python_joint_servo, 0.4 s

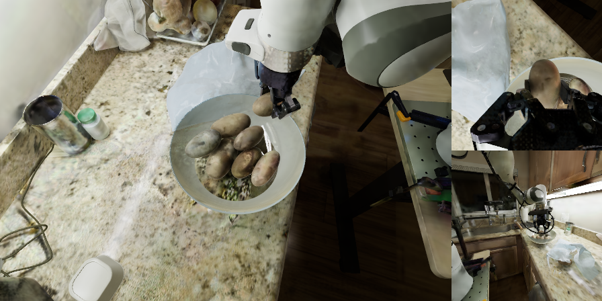R joints 16 7 -12 -124 -9 128 -17, 545 8 141, -3 -16 -99, -45 88 -13, 49. Camera 615 361 585, 4 -46 -89, -100 -7 -1
arm.servo_j([0.280, 0.115, -0.212, -2.156, -0.161, 2.241, -0.305])
arm.gripper.move(0.049)

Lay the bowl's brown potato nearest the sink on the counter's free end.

arm.servo_j([0.217, 0.058, -0.266, -2.234, -0.136, 2.271, -0.335])
arm.gripper.move(0.010)
